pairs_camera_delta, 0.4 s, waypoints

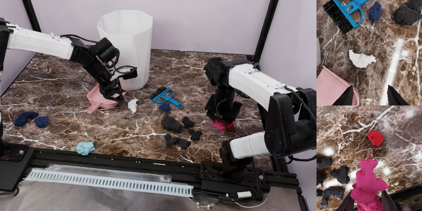R 215 54 906, 11 60 79, 86 34 -37, 40. L -148 -38 1026, 48 61 63, 20 63 -75, 49. Camera 767, 0 -72 -69

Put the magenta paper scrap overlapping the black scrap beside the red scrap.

R: position x=+78 y=+19 z=+23 rotation rx=-1.2 ry=-3.5 rz=-1.4 grip=-7 | L: position x=+99 y=-4 z=+11 rotation rx=+2.7 ry=+12.6 rz=+4.5 grip=-1
